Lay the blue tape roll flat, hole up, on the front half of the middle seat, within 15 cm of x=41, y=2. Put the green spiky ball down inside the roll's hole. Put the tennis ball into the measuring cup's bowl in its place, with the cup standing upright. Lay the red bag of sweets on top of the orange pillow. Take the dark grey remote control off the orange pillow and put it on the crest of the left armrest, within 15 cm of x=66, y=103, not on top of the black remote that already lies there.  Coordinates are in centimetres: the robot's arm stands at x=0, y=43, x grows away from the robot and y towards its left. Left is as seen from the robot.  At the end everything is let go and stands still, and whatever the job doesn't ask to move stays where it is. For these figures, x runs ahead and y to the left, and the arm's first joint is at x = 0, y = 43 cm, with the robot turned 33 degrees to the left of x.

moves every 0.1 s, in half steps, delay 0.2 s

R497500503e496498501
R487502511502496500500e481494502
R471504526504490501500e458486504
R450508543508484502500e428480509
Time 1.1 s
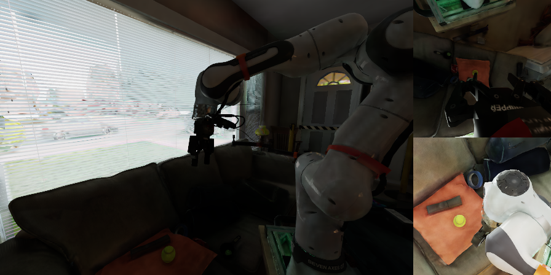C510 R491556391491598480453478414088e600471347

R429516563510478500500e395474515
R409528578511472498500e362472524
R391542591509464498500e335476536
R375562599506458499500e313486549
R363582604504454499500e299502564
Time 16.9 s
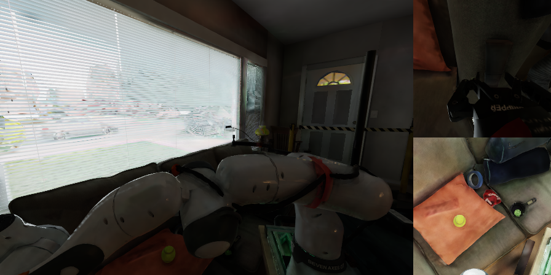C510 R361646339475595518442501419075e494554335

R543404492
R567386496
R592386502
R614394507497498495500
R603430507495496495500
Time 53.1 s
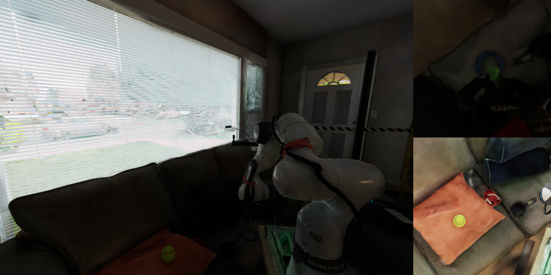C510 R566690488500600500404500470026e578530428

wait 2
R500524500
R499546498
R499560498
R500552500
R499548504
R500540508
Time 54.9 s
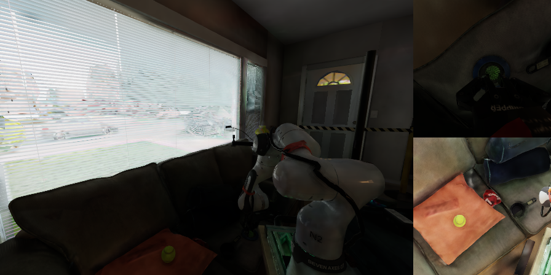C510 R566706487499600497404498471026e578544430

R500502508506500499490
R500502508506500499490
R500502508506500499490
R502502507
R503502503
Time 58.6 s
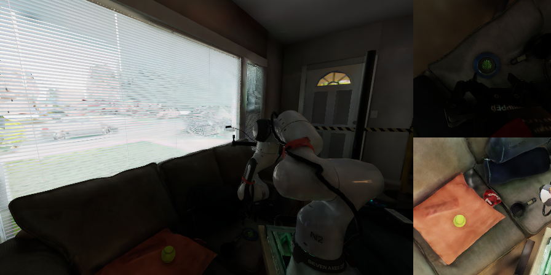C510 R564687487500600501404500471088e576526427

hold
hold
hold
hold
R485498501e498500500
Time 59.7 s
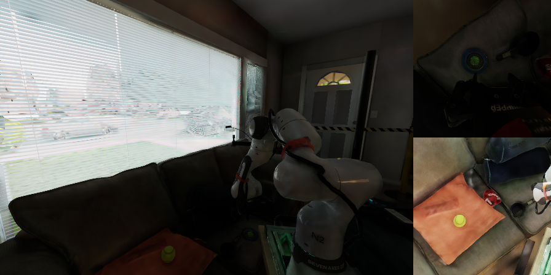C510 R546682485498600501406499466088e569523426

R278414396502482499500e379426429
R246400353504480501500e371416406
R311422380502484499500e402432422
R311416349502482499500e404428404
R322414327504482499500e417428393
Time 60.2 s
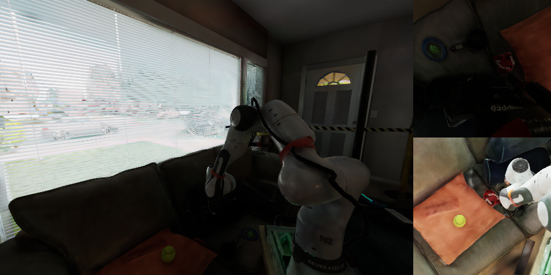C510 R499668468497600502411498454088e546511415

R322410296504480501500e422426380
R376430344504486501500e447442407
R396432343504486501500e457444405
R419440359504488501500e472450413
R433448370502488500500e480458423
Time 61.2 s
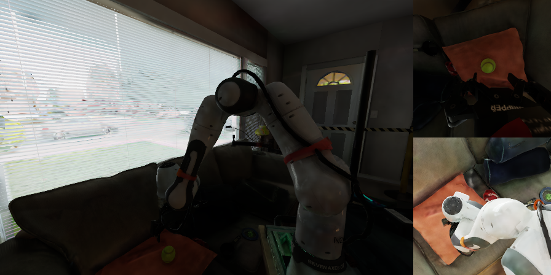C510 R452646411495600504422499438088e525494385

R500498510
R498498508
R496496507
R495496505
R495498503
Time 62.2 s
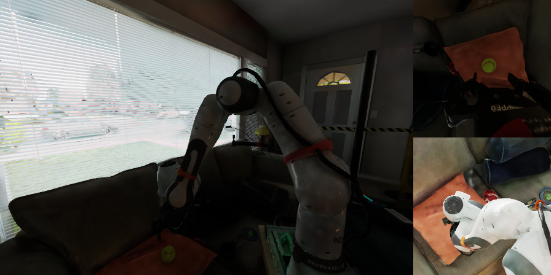C510 R453645413495600505421499439088e526493384

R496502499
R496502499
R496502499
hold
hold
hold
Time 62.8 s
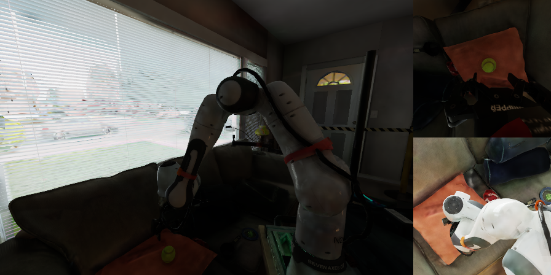C510 R452645412495600505421499438088e525493384

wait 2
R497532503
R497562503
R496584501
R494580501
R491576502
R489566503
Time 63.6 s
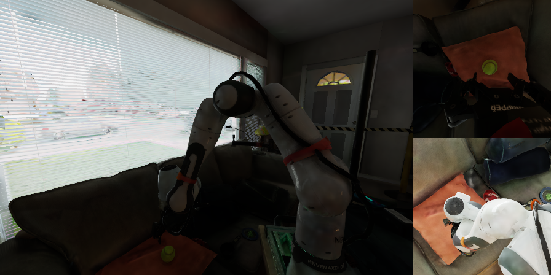C510 R453651413495600505421499438088e523496385

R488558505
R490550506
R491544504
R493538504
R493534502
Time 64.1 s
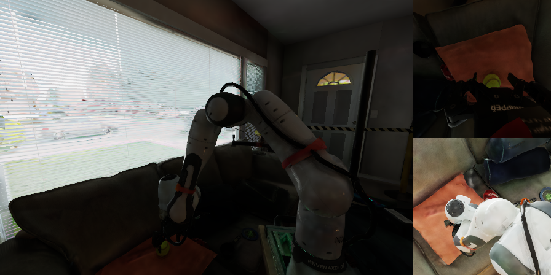C510 R452661413495600504422499438088e517504387

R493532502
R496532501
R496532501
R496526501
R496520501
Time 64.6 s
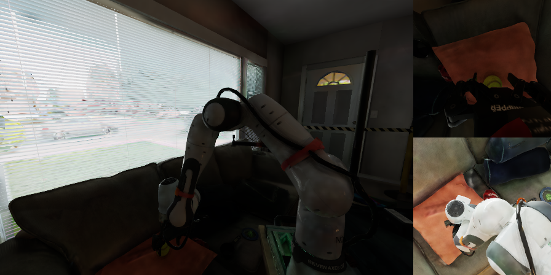C510 R452665413495600504422499438088e515507388

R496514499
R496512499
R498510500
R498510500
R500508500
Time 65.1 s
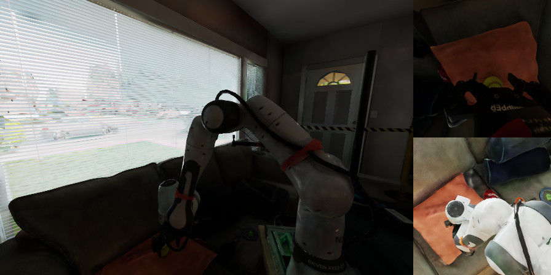C510 R451667413495600504422499437088e514509388

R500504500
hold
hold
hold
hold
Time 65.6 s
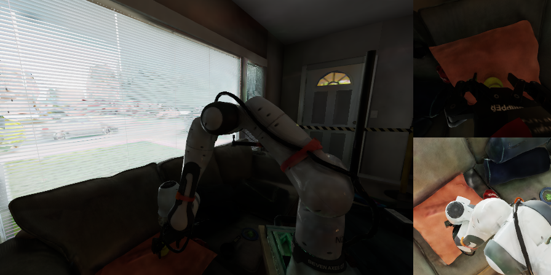C510 R451668413495600505421499438088e514510389

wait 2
R487498511
R476498523
R468498529
R478502523
R482506516
R485506511497498495500
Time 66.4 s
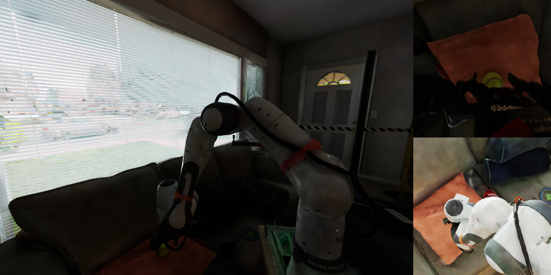C510 R448667417493600506421498439088e514511389

R485506509495496495500
R485506509495496495500
R485504509495496495500
R487504509495496495500
R488504507495496495500
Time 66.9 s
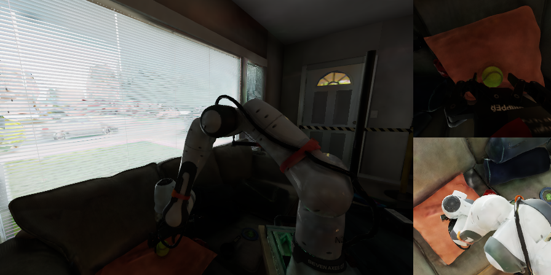C510 R444667420493600507420498440088e514512390

R493506502495496497500
R496506499495496497500
R501506494495494495500
R501504494495494495500
R502504492495494495500
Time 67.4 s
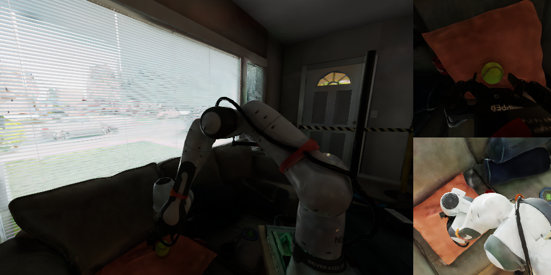C510 R442667422493600507420498440088e514514392

R502502492495496495500
R501502494
R501502496
hold
hold
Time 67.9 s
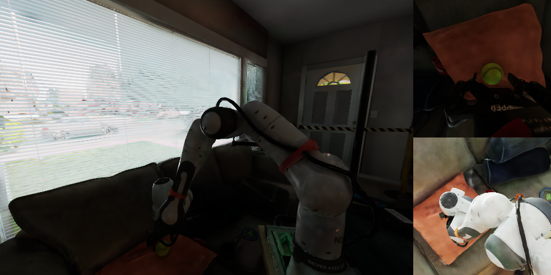C510 R442667422495600505421499438088e514514392

hold
hold
hold
hold
R500498500502500500460
R500498500502500500460
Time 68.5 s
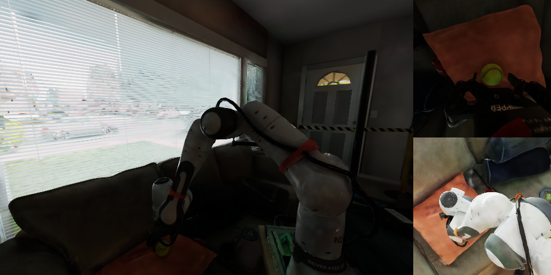C510 R443668421495600504421499438088e514515392

R500498500502500500460
R500498500502500500460
R500498500502500500460
R500498500502500500460
R500498500502500500460
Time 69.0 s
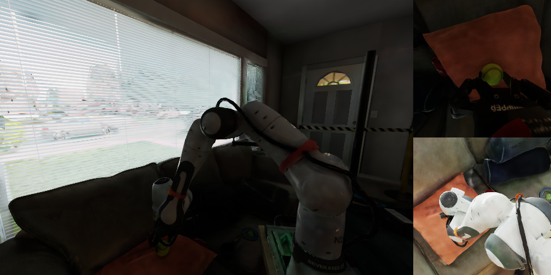C510 R443668421495600504421499438063e514515392

hold
hold
hold
hold
R506462501
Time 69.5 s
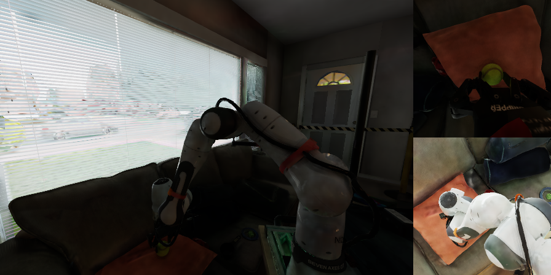C510 R442668421495600505422499438063e514514392

R510428500
R517394498
R526372494
R531398489
R532432485495502497490
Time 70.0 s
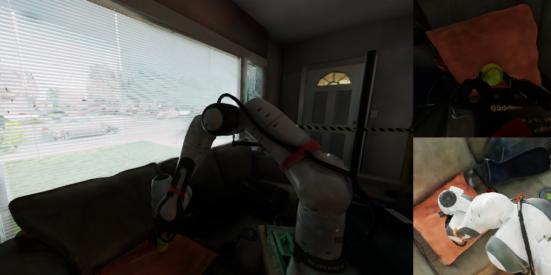C510 R441661422493600507422499438063e515510391

R531466483493500496490
R525488483493500496490
R520496484493500496490
R515494487495498497490
R510492492
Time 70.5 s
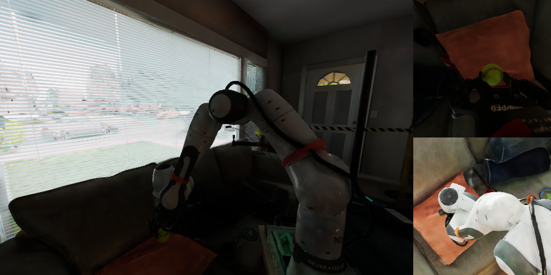C510 R444651422493600507421499439063e520502389

R507490498
R502492499
R502494500
hold
hold
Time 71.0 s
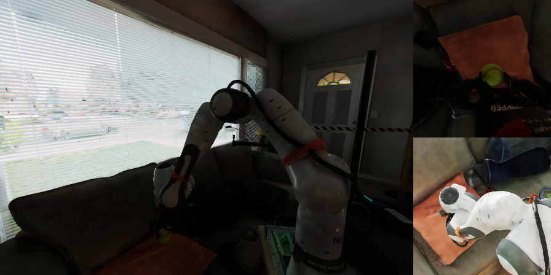C510 R445650421494600504422498438063e522501389

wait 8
R513510515e502504507
R557528551e514508526
R622554598e534514554
R693578638e556522582
R656568610e547522569
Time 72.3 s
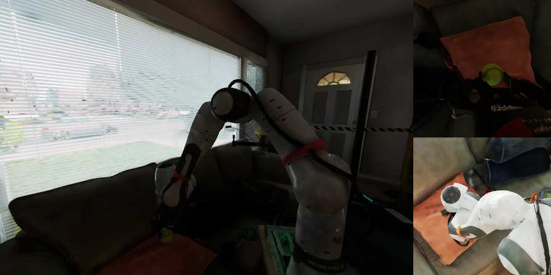C510 R449651424496600504422499438063e523501391

R686576605e559528578
R701576586e567530578
R721574573501498506490e576530576
R711566554e577528570
R655548532503500505490e561524552
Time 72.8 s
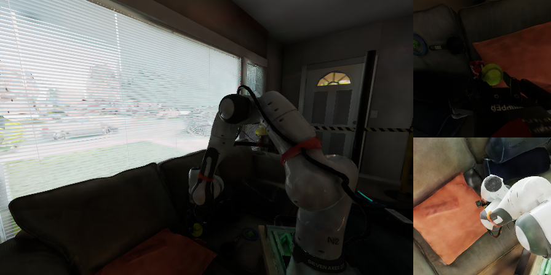C510 R487663446497600504421500438063e534503404

R577528513503498505490e532516528
R516512500505496505490
R484506498505496505490
R478504499505496505490
R484504500
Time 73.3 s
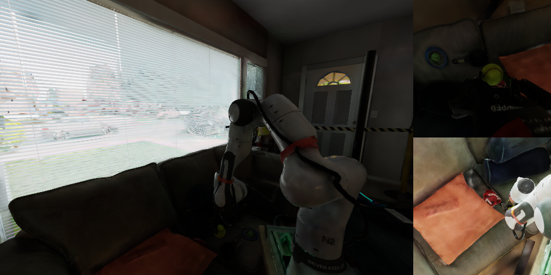C510 R514670452497600503421499439063e545506412

R489504502
R493506502
R498506501
R500506502
R501504502
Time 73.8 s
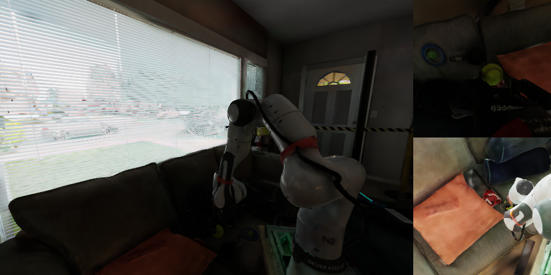C510 R511670451495600504422498438063e544506412

R501502502
hold
hold
hold
hold
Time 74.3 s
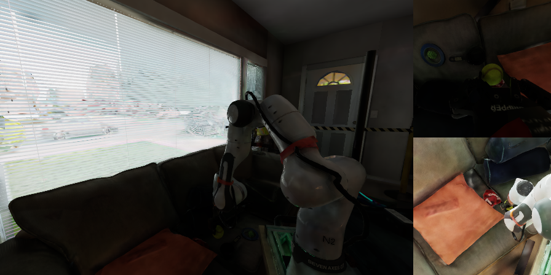C510 R511671451494600505422498438063e544507412

R519522507
R538546511
R554566515
R546564513
R544574515
R539578516
R537582515
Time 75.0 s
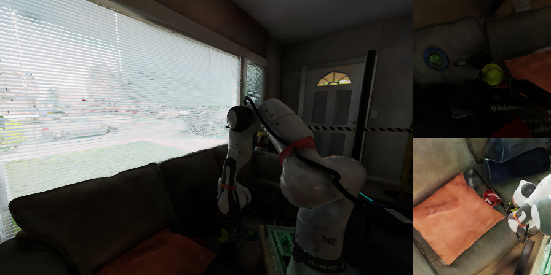C510 R519678452495600505421500438063e544512416

R526564512
R514564510
R502558507
R494556507
R495552505
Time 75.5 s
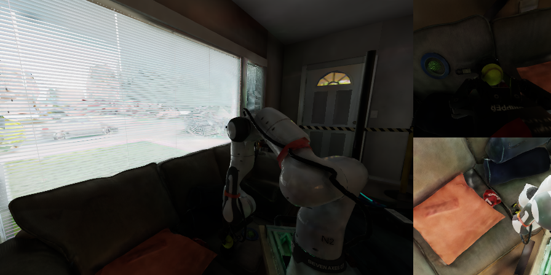C510 R526690454496600505421500439063e545523421

R495542505
R495536503
R495530503
R497526503
R497526503
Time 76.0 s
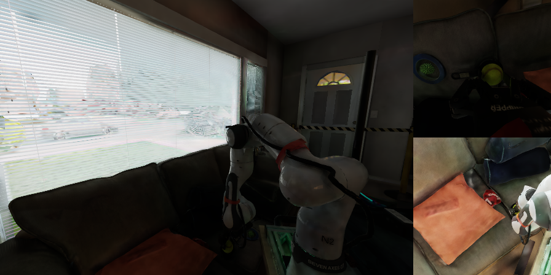C510 R525697454495600505421499438063e545530423

R497526503
R496524501
R496518501
R496514501
R496508501
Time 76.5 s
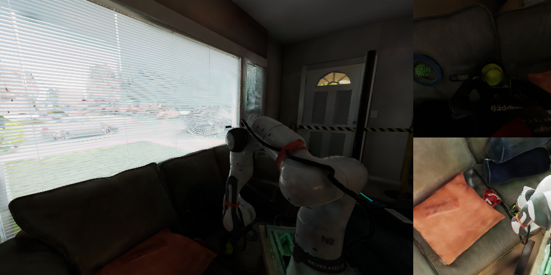C510 R525701454495600505421499438063e544534424

R496506501
R496504499
R496506499
R498504500
R498504500
R498504500
R498504500
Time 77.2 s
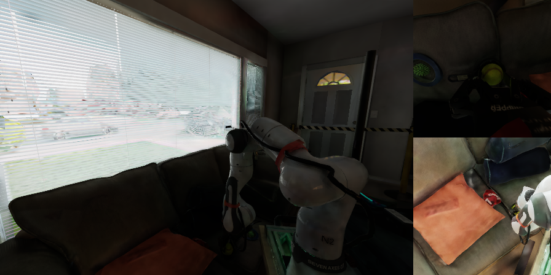C510 R525701455495600505422499438063e544535424

R499504498
R499504498
R499504498
R499504498
R497504497498502500520
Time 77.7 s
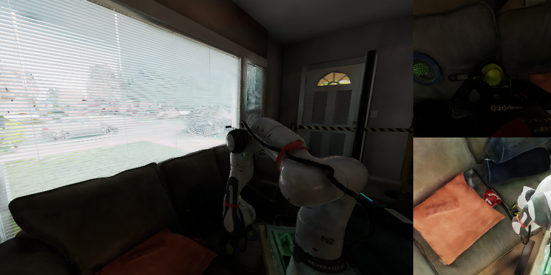C510 R525701455495600505422499437063e545535424

R497504497498502500520
R497504497498502500520
R499502498498500500512
R502496500
R504494501
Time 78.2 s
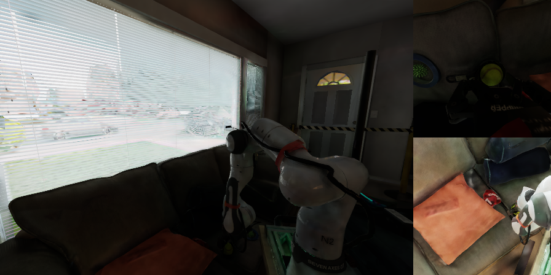C510 R525703454494600505422498438081e545536424

R504494501
R502494499
R502494499
R502494499
R502494499
R502494499
R503452497
R505410497
R490392500498500501505
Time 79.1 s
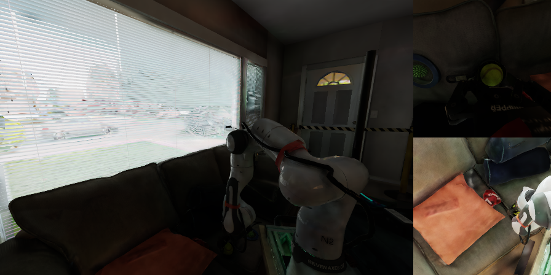C510 R525703455494600505421498438083e546535424

R476388498495500505505
R450412502491498512505
R432440508488498516500
R431466512487496518500
R425484521487496519500
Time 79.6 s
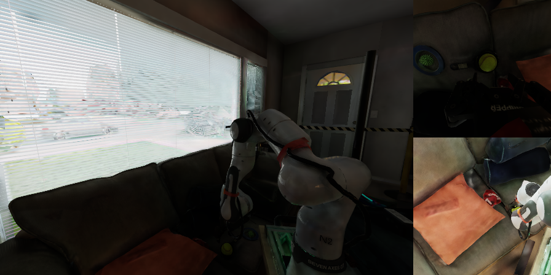C510 R519688457491600502422494438088e550524423

R419496528487496519500
R415504529487496519500
R428514524490498516500
R436520519492498515500
R441522514493500513500
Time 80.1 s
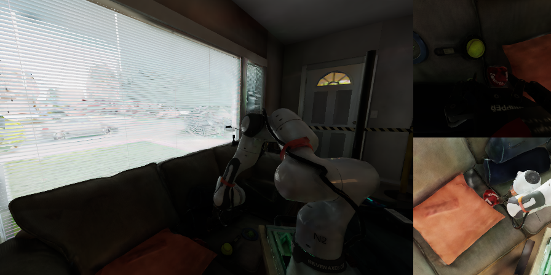C510 R505682461481598494424481438088e562524426

R444522511493500513500
R448520510493500513500
R457518508493500511500
R464518505494500509500
R468518503494500507500
